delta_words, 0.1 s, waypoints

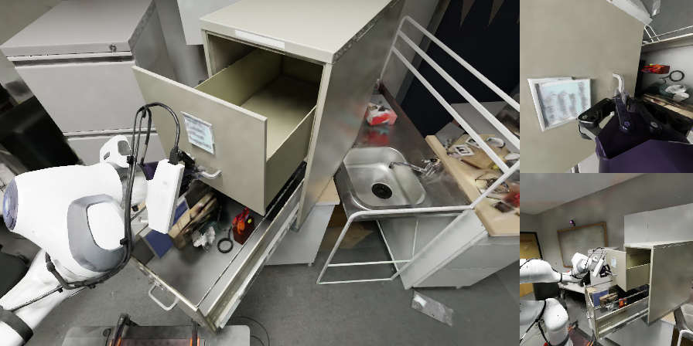R -154 468 417, 51 55 66, -30 83 -46, 12. Camera 1006, 0 75 66, 100 0 0

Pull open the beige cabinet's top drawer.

R left 7 down 3 near 14 tipnear 1 close 12
